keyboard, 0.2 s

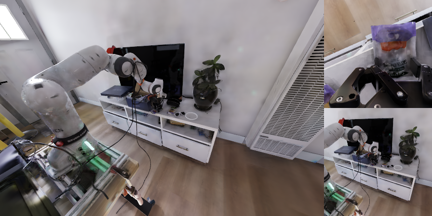R -101 620 936, -16 99 -4, -62 -6 78, 60. Camera 1121, -4 54 84, 100 7 0

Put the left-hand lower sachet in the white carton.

> d1 r30 s2 e2 l1 x40
